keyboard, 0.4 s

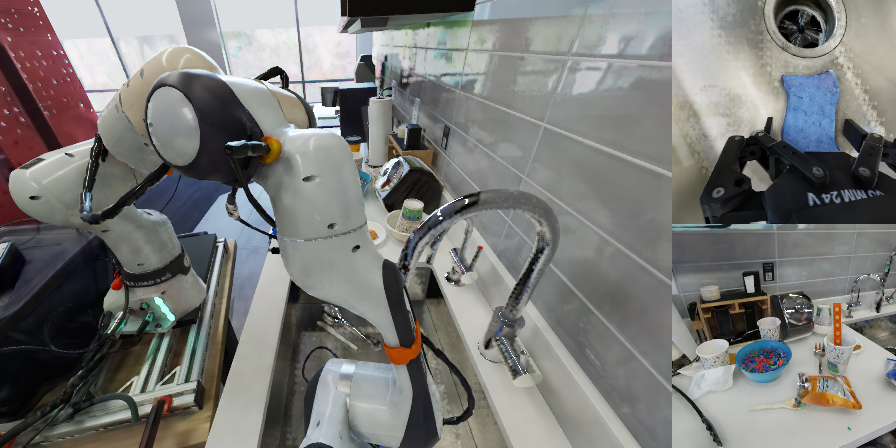R 53 705 195, 26 91 31, 88 -9 -46, 88. Camera 715, -2 55 83, 100 4 0

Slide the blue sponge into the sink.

> a1 r65 s1
